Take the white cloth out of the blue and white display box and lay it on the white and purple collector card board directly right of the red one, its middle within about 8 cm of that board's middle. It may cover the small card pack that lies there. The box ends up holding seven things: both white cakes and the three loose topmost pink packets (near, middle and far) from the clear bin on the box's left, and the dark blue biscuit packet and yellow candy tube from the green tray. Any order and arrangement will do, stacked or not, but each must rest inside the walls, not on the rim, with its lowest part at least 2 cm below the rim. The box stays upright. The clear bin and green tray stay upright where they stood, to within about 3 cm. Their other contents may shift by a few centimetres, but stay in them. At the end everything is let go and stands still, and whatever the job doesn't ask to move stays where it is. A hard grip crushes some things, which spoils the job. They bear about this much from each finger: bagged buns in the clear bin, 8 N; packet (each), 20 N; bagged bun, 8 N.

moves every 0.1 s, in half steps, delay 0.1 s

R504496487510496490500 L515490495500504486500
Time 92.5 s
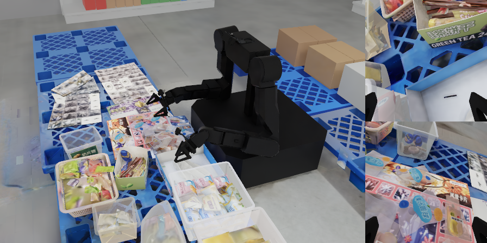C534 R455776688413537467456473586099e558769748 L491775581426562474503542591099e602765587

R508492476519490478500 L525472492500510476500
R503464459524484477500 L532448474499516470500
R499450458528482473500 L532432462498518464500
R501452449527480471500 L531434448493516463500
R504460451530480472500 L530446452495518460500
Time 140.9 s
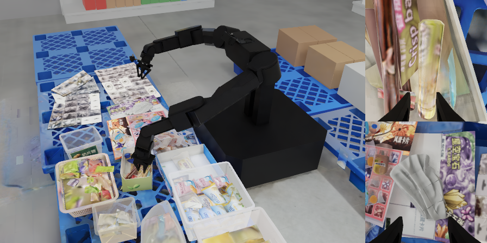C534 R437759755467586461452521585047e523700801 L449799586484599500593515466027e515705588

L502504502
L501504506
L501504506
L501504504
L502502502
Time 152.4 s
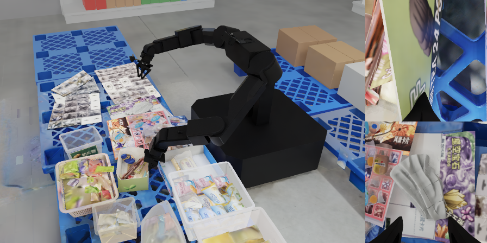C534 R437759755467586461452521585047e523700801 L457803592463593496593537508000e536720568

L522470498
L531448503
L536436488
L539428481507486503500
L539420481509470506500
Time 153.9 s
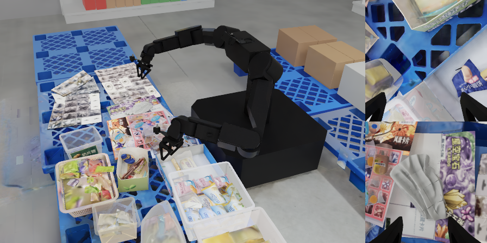C534 R437759755467586461452521585047e523700801 L482767573467592479536533587079e570725550

L557502433511450502500
L561512441512450500500
L560510439512450500500
L554502438513450504500e544478482
L555502433513448504500e541470479
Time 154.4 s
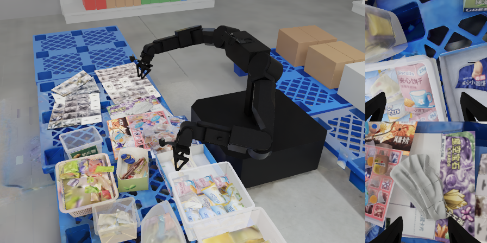C534 R437759755467586461452521585047e523700801 L493767557474594476488522597079e580724547

L559502429508450499500
L554506438512450500500
L556510437513448502500
L559508429512444500500e530472485
L559510429512444500500e525464483
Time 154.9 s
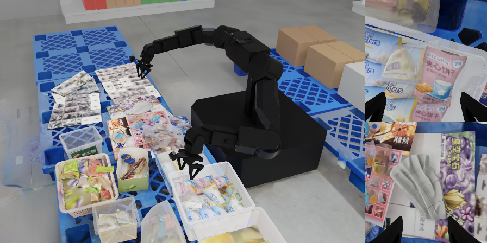C534 R437759755467586461452521585047e523700801 L504767543481596477443508581079e588722544

L549522431504456497500
L536536449506466501500
L527546469506478499500
L521560492505494495500e505506503
L511542506505500495500e500500500
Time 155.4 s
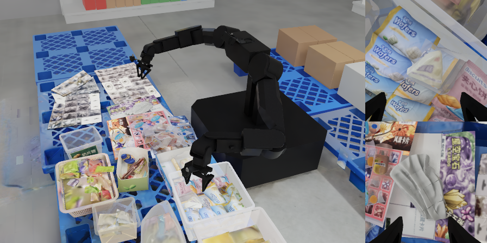C534 R437759755467586461452521585047e523700801 L512772530486596477420503560079e592720543

L516516497499500494500
L509506494
L508504497
L508502497
L508502497
L506502497
L506504499
L506504499
L504502499
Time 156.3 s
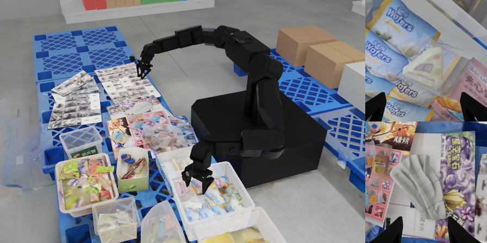C534 R437759755467586461452521585047e523700801 L513776531488597478420504560079e591720543

hold
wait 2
L499524496
L499548494
L506570497502498498500
L499576506
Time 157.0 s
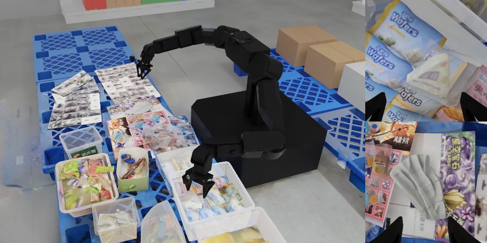C534 R437759755467586461452521585047e523700801 L513781528487596475420505560079e592722544

L499562506
L498546500502496500500
L496536501
L495538507
L495526509
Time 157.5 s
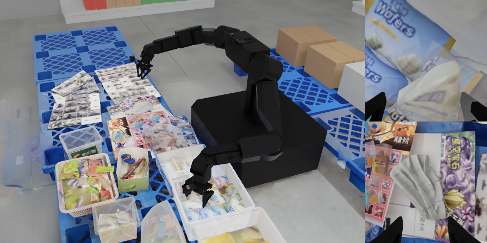C534 R437759755467586461452521585047e523700801 L513793527487596475420505559079e590728547

L499514508
L497506507
L497504509
L497504509502502502482
L497504507502502502482
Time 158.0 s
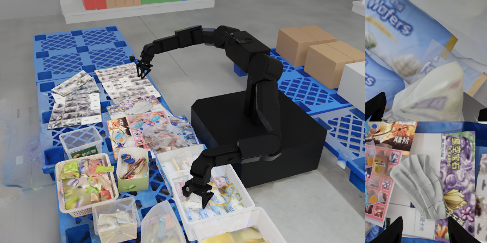C534 R437759755467586461452521585047e523700801 L513795527488596475420505559074e590729548

L499502506502500500492
L497502505
L497502505
L496500503
hold
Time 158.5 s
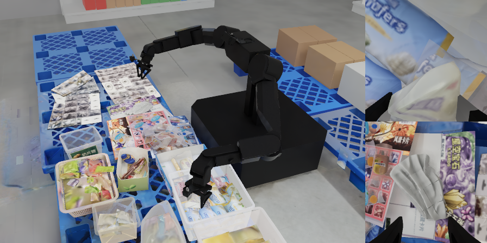C534 R437759755467586461452521585047e523700801 L513795528487596476420504559064e590729548

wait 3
L500472500
L500448502
L503410504
L502376500493504505500
L493374516491506508500
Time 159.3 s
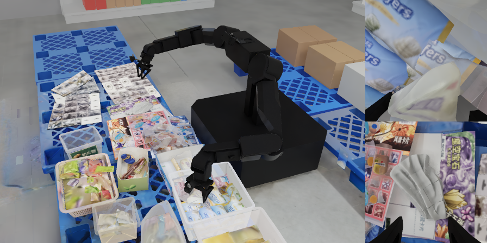C534 R437759755467586461452521585047e523700801 L515787530491598480418504557064e590726546

L490390538493506505500
L486426547496508503500
L486448537497508505500
L496472511494502503500e492466487
L500482498494502501500e498470488
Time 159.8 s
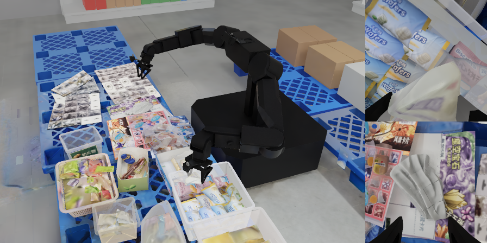C534 R437759755467586461452521585047e523700801 L513769539489597479419503558064e590717542

L504482489494502499500
L503488491
L501486492
L501486492
L501488492
L499494496
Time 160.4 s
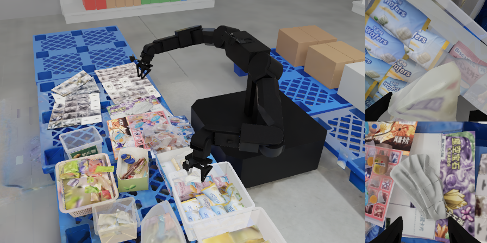C534 R437759755467586461452521585047e523700801 L513768539489597477419505559064e589714541

hold
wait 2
L507498527502508500500
L516500554504514499500
L529504594506524499500
L542512623509532494500e505488495
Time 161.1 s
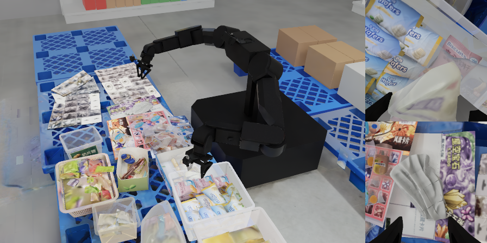C534 R437759755467586461452521585047e523700801 L514765544485596478423503563064e589713541

L550516644513538492500e495488497
L547506640509538494500
L532494638510538500500
L535502644514538498500
L532536636513536496500
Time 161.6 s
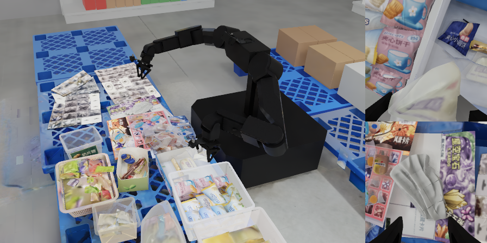C534 R437759755467586461452521585047e523700801 L525767575486598489443501582064e588714541

L527562621512534498500e462552527
L523596573508518497500e493564530
L528620542506508491500
L519630515502496489500
L508628501501494492500
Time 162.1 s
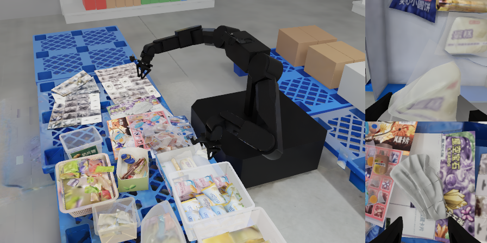C534 R437759755467586461452521585047e523700801 L529785595483598498462495592064e585726547

L506606501503496493500e531560535
L513590496501494492500e528548532
L508564497499494496500
L504548501501496496500
L505530503
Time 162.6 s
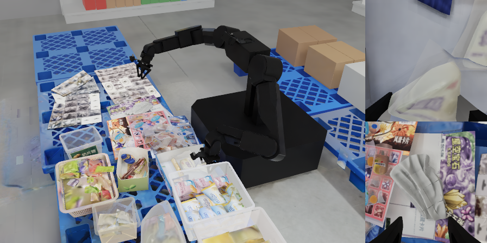C534 R437759755467586461452521585047e523700801 L529805595484599497461496592064e590737553

L509520505
L509514506
L508512509
L507512507
L507512507
L507508507
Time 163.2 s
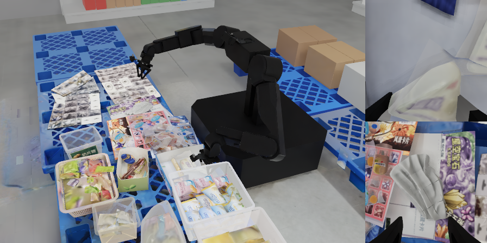C534 R437759755467586461452521585047e523700801 L529807595485599497460496592064e591738554

L503504504
hold
hold
hold
L500502502500500500509
L500502502500500500509
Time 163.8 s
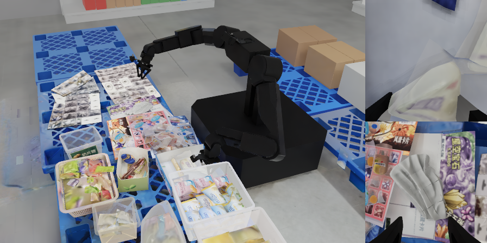C534 R437759755467586461452521585047e523700801 L529808595486599498460496591065e591738554

L502500500500500500505
hold
hold
hold
L500470498
L500440498
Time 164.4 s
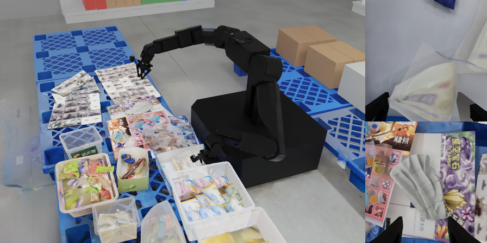C534 R437759755467586461452521585047e523700801 L530808595487599498459496591071e591738554

L492394501501506506500
L483360497500508512500
L483348493503510516500
L484352493507514515500
L468386447507512515523
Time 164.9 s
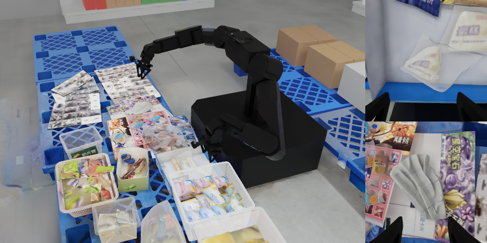C534 R437759755467586461452521585047e523700801 L530782595486599502461493592071e589726547

L447412404503510518523
L439454360498500513512
L438486353499498508500
L436498345499494508500
L438498344499496506500
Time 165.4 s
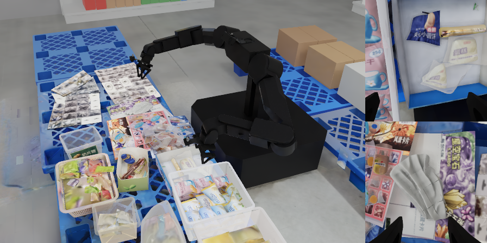C534 R437759755467586461452521585047e523700801 L518768575477596513475481595093e598711540

L441506352497494507500
L447516363499494506500
L473534413500494502500
L484542454500492500500
L493526493
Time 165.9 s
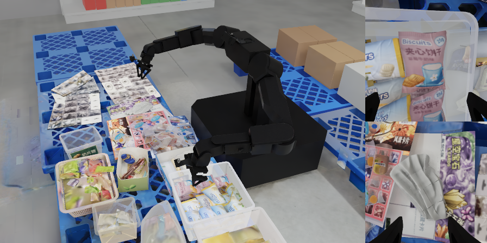C534 R437759755467586461452521585047e523700801 L508773546472595513475480595093e598709539

L494508499
L497500494
L497500496
hold
hold
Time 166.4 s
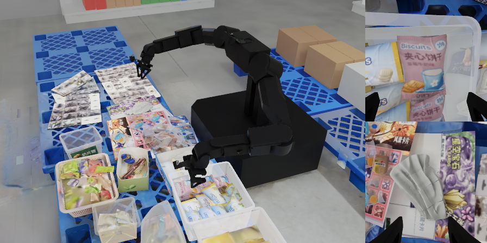C534 R437759755467586461452521585047e523700801 L507774546472595514476479595093e596710539

hold
hold
hold
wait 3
L495524505
L490550512
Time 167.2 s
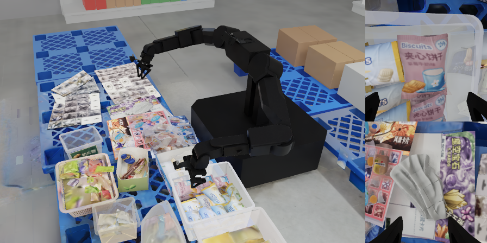C534 R437759755467586461452521585047e523700801 L506775546472595513476480595093e596711540

L492568522
L495570519
L504566510
L505560507
L505552507
